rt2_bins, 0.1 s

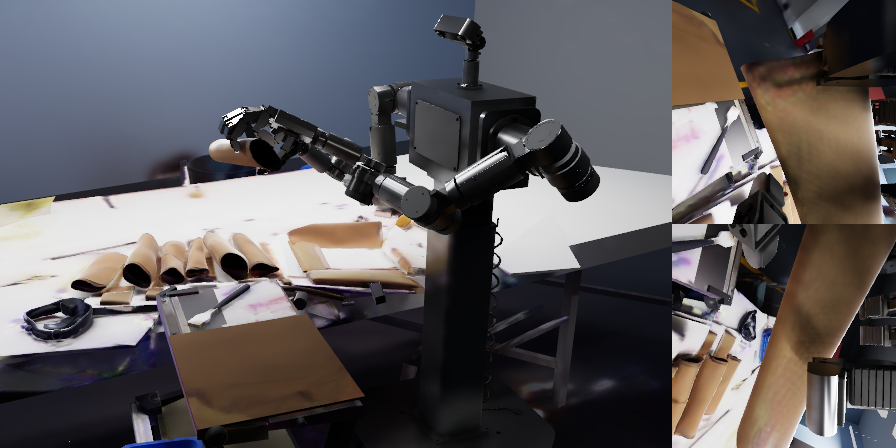R 528 -187 348, 79 14 -60, -60 35 -72, 105, tips -60 -37 150, -93 -155 147, -70 -177 144, -6 -90 64. L 530 -90 363, 53 -8 -84, 85 13 52, 81, tips -58 64 141, -78 164 130, -44 165 129, -11 105 32. Camera 946 1615 822, -32 -88 -34, -94 34 0

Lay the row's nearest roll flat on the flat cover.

0 125 127 131 128 128 128 33 128 128 128 128 128 128 128 128 128 128 128 128 128 128 128 128 128 128 196 128 128 128 128 128 128 128 128 128 128 128 128
